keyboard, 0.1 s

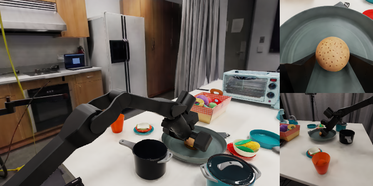R 192 377 589, 48 78 40, 64 0 -77, 62. Camera 403, -1 27 96, 100 4 0

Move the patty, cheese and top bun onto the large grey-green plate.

> r1 x41
